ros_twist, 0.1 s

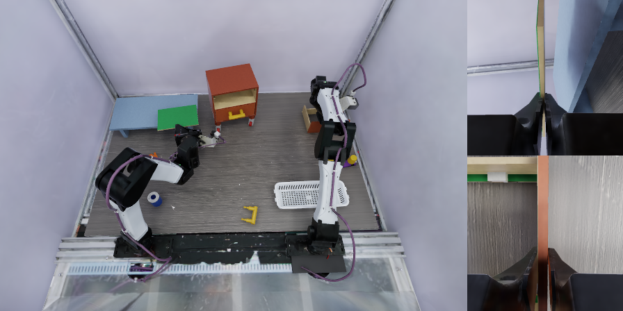R 504 -443 59, 3 -67 -74, -100 -6 1, 8. L 429 194 149, 98 16 -13, -13 -2 -99, 4. Camera -164 -24 929, 51 0 -86, -1 -100 -1

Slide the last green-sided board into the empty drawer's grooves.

right_twist: {linear: {x: -0.021, y: 0.070, z: 0.181}, angular: {x: 0.01, y: -0.30, z: 0.23}}
right_gripper: {position: 0.000}
left_twist: {linear: {x: -0.091, y: -0.028, z: 0.032}, angular: {x: -0.01, y: 0.00, z: -0.52}}
left_gripper: {position: 0.000}
